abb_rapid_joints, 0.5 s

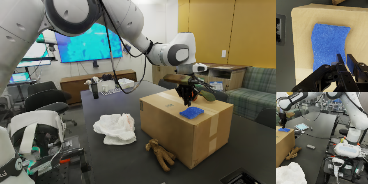R joints 3 42 4 -80 -3 130 -6, 758 83 317, 12 2 -99, -23 97 0, 12. Camera 279 -438 607, 35 89 -30, 92 -38 -7
MoveAbsJ [3.1,41.6,4.0,-80.3,-3.0,129.8,-6.0], vmax, fine, tool0;
g_MoveTo 12.3;

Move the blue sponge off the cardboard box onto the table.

MoveAbsJ [1.7,43.3,4.0,-79.0,-2.5,130.2,-7.4], vmax, fine, tool0;
g_MoveTo 81.1;
